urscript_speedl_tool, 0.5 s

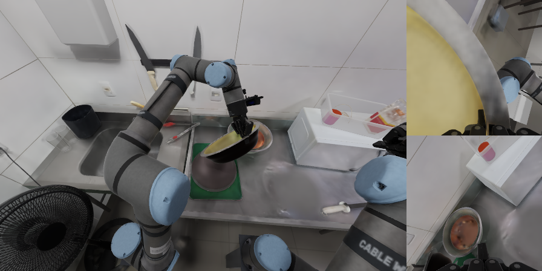R 473 320 248, 13 68 72, 54 56 -63, 0. L 182 502 406, 30 75 -59, 32 -66 -68, 5. Camera 938, 0 76 65, 100 0 0

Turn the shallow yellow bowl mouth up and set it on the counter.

speedl(in_tool([0.000, 0.000, 0.000, 0.00, 0.00, 0.00]), a=5) # right
rq_move(254) # right
speedl(in_tool([0.014, 0.025, 0.011, 0.58, -0.19, 0.35]), a=5) # left
rq_move(254) # left
